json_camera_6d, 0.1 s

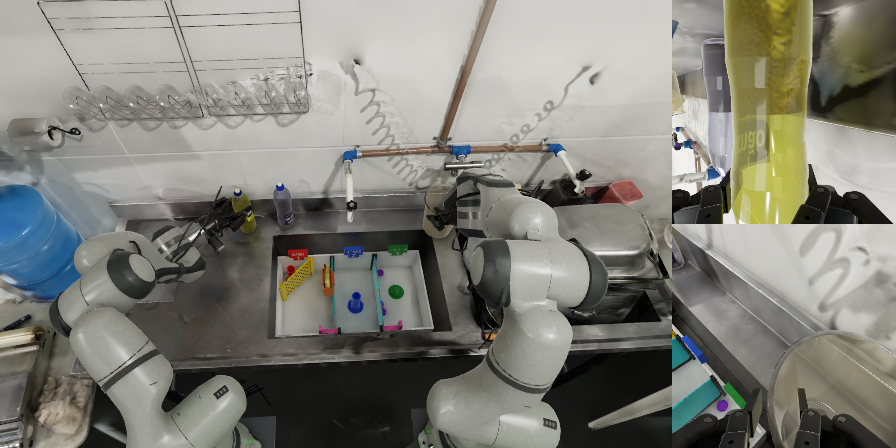R 331 -35 1358, -44 -6 90, 70 -65 30, 36. L -319 -73 1393, 73 -56 38, -68 -60 42, 59. Camera 1250, 0 -56 -83
{"right": {"position": [0.331, -0.035, 1.358], "rotation": [-0.564, -0.758, -0.328, 0.698, -0.650, 0.302], "gripper": 0.036}, "left": {"position": [-0.319, -0.073, 1.393], "rotation": [0.004, 0.567, 0.823, -0.682, -0.601, 0.417], "gripper": 0.059}}

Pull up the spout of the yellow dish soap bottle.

{"right": {"position": [0.332, -0.034, 1.354], "rotation": [-0.564, -0.758, -0.327, 0.698, -0.650, 0.302], "gripper": 0.036}, "left": {"position": [-0.319, -0.073, 1.393], "rotation": [0.003, 0.567, 0.824, -0.682, -0.601, 0.417], "gripper": 0.019}}
